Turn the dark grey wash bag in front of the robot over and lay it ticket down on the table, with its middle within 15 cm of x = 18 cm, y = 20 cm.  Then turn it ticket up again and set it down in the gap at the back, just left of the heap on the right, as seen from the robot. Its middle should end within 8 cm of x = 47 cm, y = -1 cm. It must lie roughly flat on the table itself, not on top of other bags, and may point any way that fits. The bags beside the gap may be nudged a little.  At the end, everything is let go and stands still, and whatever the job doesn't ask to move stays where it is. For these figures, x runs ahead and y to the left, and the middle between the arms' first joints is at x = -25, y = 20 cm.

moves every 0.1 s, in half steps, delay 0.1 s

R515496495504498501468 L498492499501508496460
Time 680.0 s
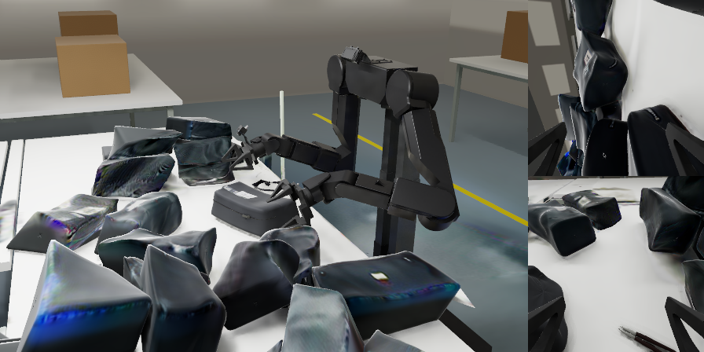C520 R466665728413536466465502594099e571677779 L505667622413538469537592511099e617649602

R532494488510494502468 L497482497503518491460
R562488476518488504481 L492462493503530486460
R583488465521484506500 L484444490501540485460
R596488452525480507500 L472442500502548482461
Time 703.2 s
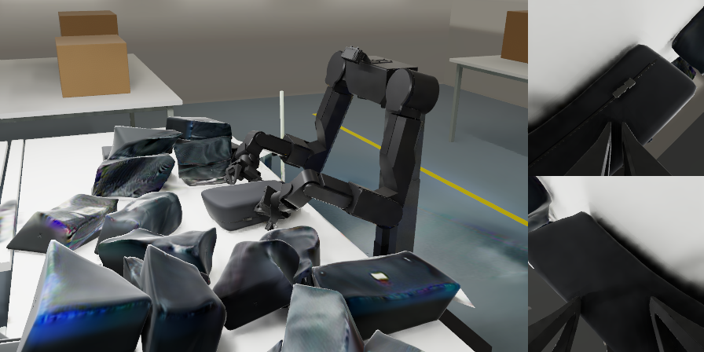C520 R480679700487551415572564527068e543671780 L493680665435551556427437473010e592673642

R501514532 L518508475
R491514537 L514508469
R484518539 L509510465e507498488
R462518527505504498500 L485512460e486492486
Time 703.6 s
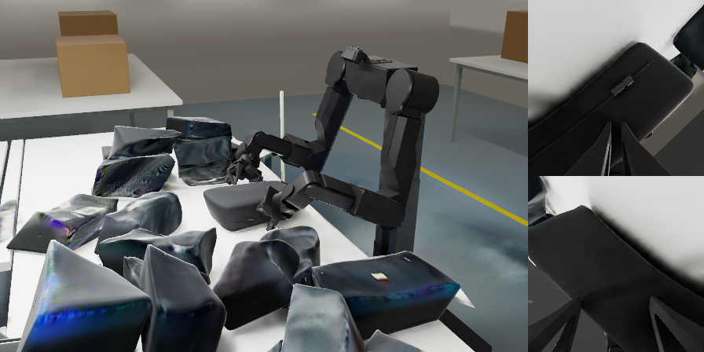C520 R481678701490548413572564527068e542670781 L495680664437550559427437474010e593672640

R444516513505504498500 L460510458
R436508500 L448506468
R443506494 L451506476
R469514503 L478516485
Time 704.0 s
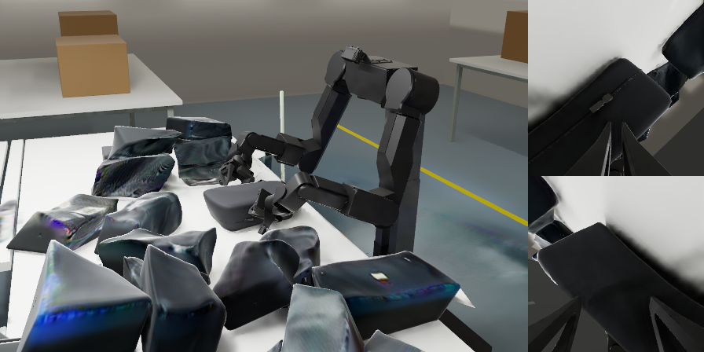C520 R472678699489548413572564526068e537668780 L487680659436549559427437473010e588670637

R488518510e493498495 L498518489
R494514515 L505512491
R495510513 L505510491
R497510509 L505510491
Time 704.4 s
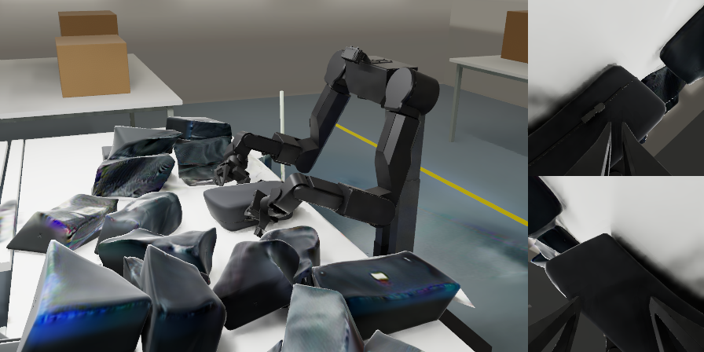C520 R470679700489550414572564528068e534667779 L485680658436550558426438473010e585669637

R497508509 L503510491
R497508509 L503510492
R497504508 L502506494
R497504508 L501502496
